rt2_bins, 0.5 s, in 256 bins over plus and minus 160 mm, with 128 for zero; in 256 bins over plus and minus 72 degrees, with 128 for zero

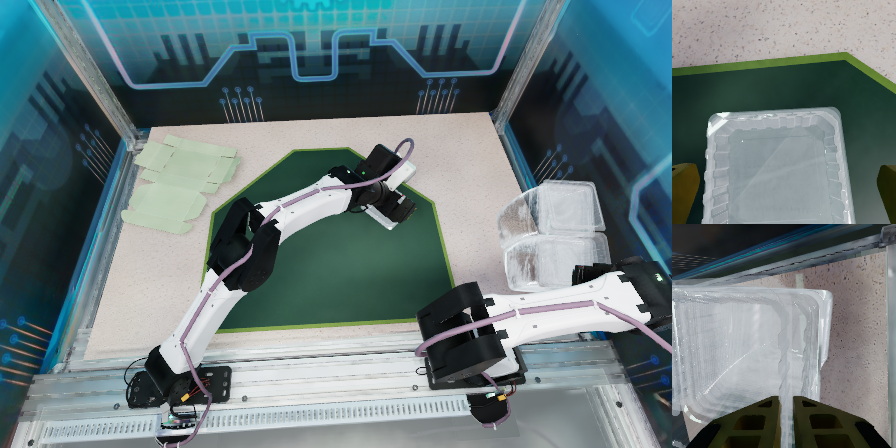R 107 -469 191, 56 -24 -79, -80 8 -59, 5. L 410 -179 76, 42 -51 -75, -78 -63 -1, 92. Camera -136 -6 824, 53 -3 -85, -6 -100 0

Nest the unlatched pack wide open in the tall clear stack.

0 130 126 121 132 131 125 255 131 130 124 129 128 130 0
